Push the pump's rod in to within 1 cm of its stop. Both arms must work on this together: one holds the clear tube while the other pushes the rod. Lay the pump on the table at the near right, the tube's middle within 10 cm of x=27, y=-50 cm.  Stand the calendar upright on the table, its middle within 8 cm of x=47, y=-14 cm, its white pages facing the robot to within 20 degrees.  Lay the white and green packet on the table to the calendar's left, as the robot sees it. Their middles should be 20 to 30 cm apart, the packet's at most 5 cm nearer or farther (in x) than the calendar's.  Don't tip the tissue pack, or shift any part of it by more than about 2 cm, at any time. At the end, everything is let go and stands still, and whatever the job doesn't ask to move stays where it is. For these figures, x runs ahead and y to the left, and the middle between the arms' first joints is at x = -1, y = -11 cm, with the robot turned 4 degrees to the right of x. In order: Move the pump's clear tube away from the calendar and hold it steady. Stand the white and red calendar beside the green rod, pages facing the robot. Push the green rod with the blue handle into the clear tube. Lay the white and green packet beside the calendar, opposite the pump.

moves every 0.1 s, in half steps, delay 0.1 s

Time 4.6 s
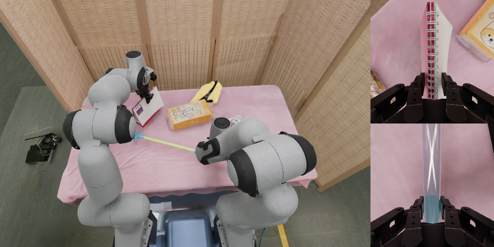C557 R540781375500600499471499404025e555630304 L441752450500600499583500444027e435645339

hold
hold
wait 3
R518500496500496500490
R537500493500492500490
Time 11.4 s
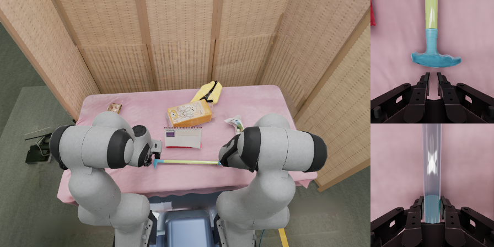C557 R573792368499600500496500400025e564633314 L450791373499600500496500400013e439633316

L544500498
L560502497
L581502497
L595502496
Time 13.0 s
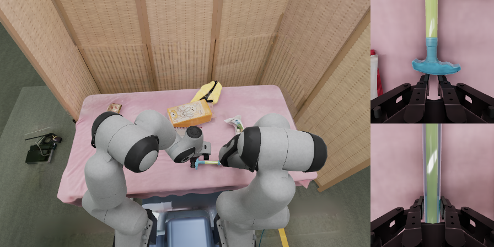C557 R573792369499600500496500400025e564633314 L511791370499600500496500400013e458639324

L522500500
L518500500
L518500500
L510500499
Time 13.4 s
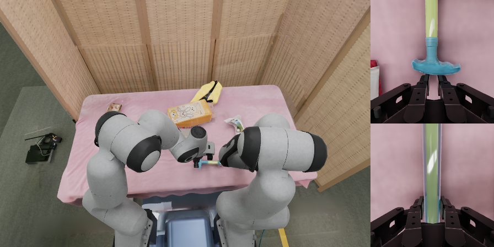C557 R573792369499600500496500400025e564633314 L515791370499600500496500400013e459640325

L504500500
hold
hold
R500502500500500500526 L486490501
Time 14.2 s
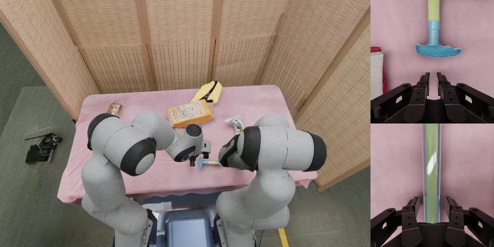C557 R573792368499600499497499400047e564633315 L506787371499600500496500400013e454637319

L375462487500496498511
R502480502 L377464487498498500515
R502460500 L374464489498498500507
R502418504500504498500 L372462493500498500513
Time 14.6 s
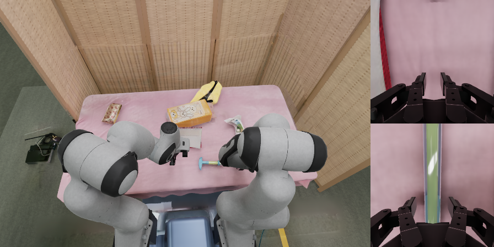C557 R573790369499600500497500400051e564632311 L480779369499600500499500400027e444631302

R502392504500506498500 L372464489500498498507
R503400534501526494505 L372466489500498500511
R503426562503546490505 L374464491500498500506
R500470598503560486510 L372464491500498500512
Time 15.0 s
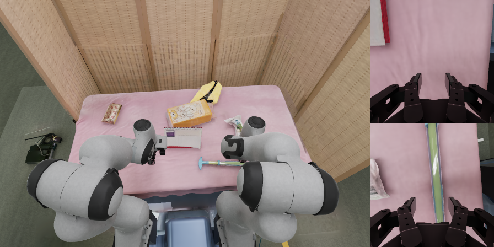C557 R573771374502600502482502402055e560629290 L454771368500600500501500400041e437630285

R501490608505568486507 L374464489500500500507
R504496615509570485512 L374464491500500500512
R506492615511570485507 L374464491498498500507
R505490609513568485512 L374464491498498500512
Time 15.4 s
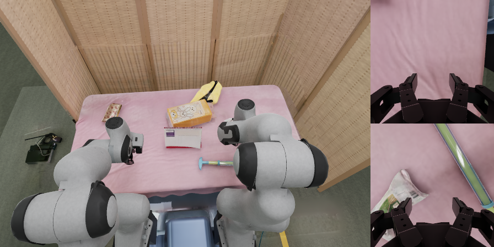C557 R573768395512599504438510422068e560630304 L427764366499600501502501400055e435632272

R502494570509542491507 L426478494500500500506
R504496573509544491505 L428480494500500500505
R505494581515558489506 L410476492498500500506
R505490609517560485506 L364462490498498500507
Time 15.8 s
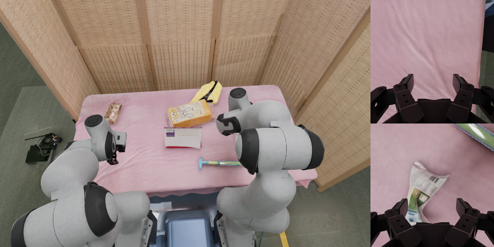C557 R574766412520598506414520453078e563633316 L409759365499600500503500400064e435632269

R501498578513544491506 L364462490500498498512
R506498547509528493500 L382468494500498500507
R507496517504514496500 L390472495498498500510
R501498506 L398472495498500500505
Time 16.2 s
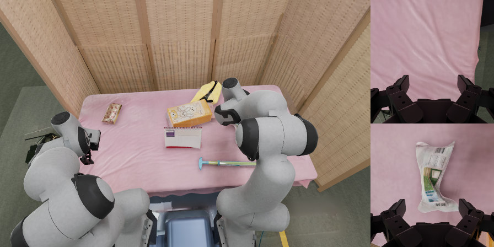C557 R574765426527596507406528481085e565637326 L382751363499600501506501400077e434632272

L426478498498500498508
L444486497
L476494498
L494500499
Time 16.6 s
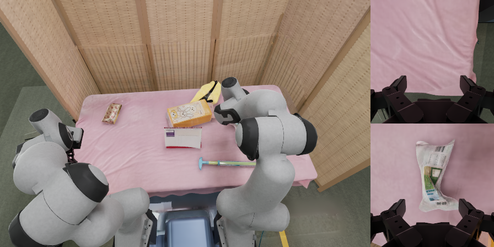C557 R574765427528596507406529482085e565637327 L367747363499600500507500400085e431631277

L506502501
L504500500
L504500502
hold
hold
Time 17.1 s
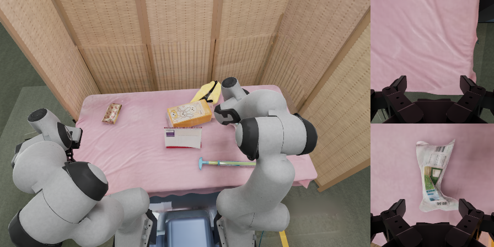C557 R574765427528596507406529482085e565637327 L366747363500600500507500400085e431631278

hold
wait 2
R505518492
R509536485
R519568490
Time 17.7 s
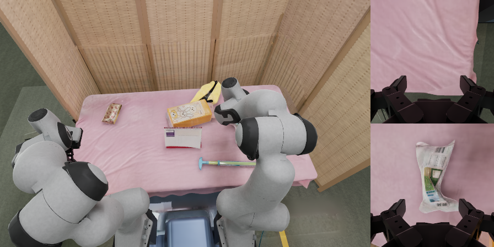C557 R574767426528596506406529483085e565638328 L367747363500600500506500400085e431631278

R524586500
R523578508
R517558509
R513538507
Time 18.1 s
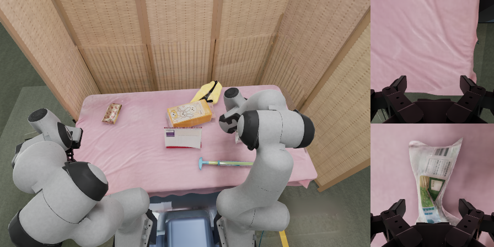C557 R579782425528596506406528483085e568643336 L367747363500600500506500400085e431631278

R512538505e490518527
R508536505502500500460e486518525
R503524506502500500460
R500508502500500500460
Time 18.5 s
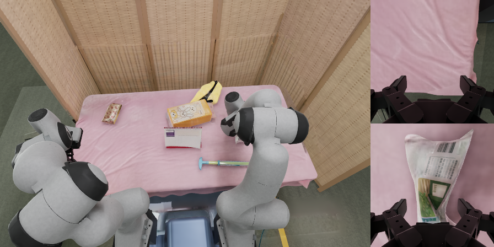C557 R581790425528596507406529483076e567647341 L367747363500600500506500400085e431631278

R504502500500500500460
R502500500500500500460
R500500500500500500460
R500502500500500500460
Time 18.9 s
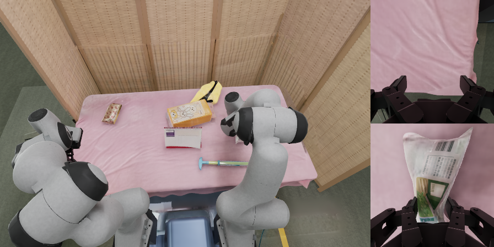C557 R581790426528596506406529483043e567647342 L367747363500600500506500400085e431631278

R500502500500500500460
R500502500500500500460
hold
R500480500
R500458500
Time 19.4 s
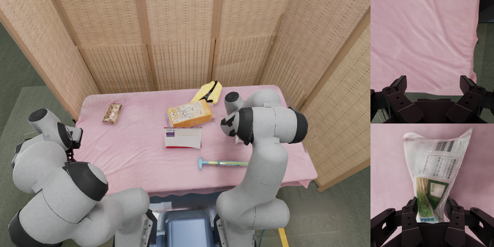C557 R581790426528596507406529483043e567646341 L367747363500600500506500400085e431631278

R500412500
R500382496500500500460
R499400494500500500460e480458432
R499434494500500502460
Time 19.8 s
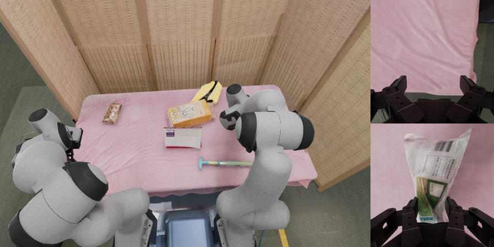C557 R581773426529596507406530484042e566641333 L367747363500600500506500400085e431631278

R498480498
R502492500
R502494498
R498494500
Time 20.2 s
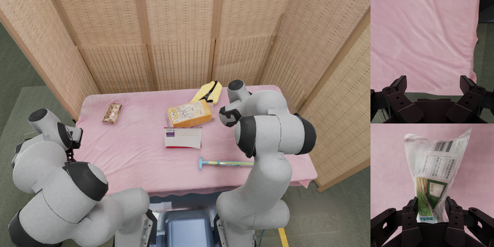C557 R581768426528596507406529484041e565638328 L367747363500600500506500400085e431631278

R498494500
R500494498
R500496498
R500500500
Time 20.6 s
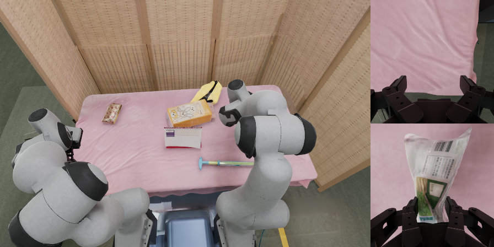C557 R581768426528596507406529484041e564638327 L367747363500600500506500400085e431631278

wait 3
R487486493498498500490
R473472486498496500490
R447440467498492498490
R430420454498490498490
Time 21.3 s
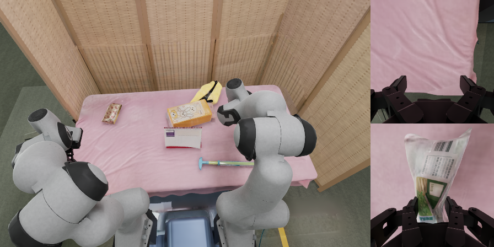C557 R577764424528596507406529481041e563636323 L367747363500600500506500400085e431631278

R414412447496490500490
R410414450496488500490
R401430459496484500490
R391442463496482502490
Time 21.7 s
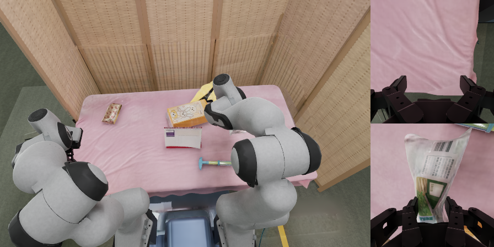C557 R559746415528596508409529472041e558631307 L367747363500600500506500400085e431631278

R378462472496480502490
R375472479498478502490
R372486489500478502490
R372494493500478502490
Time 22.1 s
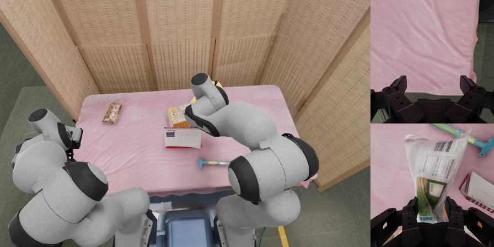C557 R533738409525596511414527456041e555630300 L367747363500600500506500400085e431631278

R372502499500476502490
R369504501500476502490
R371502501500476502490
R371500501502476500490
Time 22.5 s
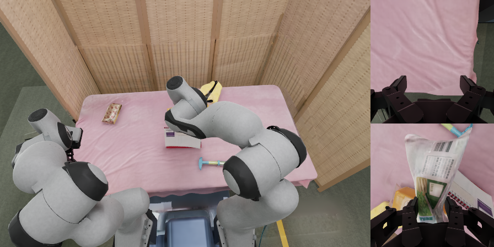C557 R505739408520597515423525441041e551631305 L367747363500600500506500400085e431631278

R369500501502476498490
R369500501502476498490
R369500501502478500490
R371500503502478500490
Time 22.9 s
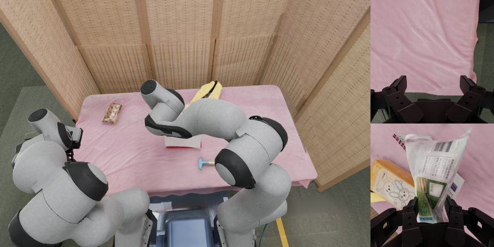C557 R477739407516597519436525428041e545635315 L367747363500600500506500400085e431631278

R369502501502476498490
R367502501504476498490
R369504503504476498490
R373508503504478498490
